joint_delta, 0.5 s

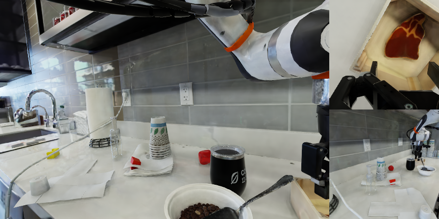R joints -16 29 -18 -103 13 131 -92, 563 -340 64, 3 1 -100, -79 61 -2, 74. Camera 130 -317 268, 70 71 -9, 71 -71 -6

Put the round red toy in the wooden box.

R613460486513471434812501
